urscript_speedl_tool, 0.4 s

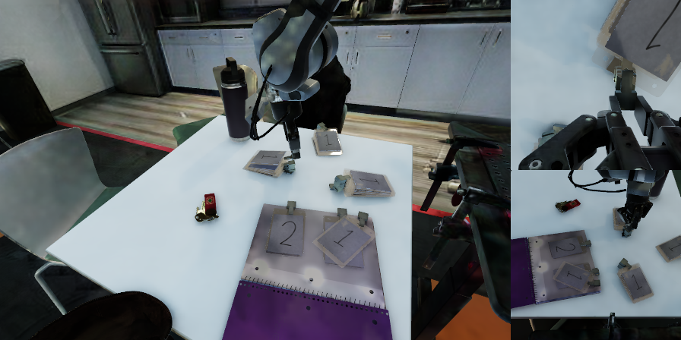R 84 399 589, 17 98 -6, -2 7 100, 20. Camera 467, -5 61 79, 100 7 0

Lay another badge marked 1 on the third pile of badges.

speedl(in_tool([-0.001, 0.000, -0.002, 0.01, 0.00, 0.01]), a=5)
rq_move(255)
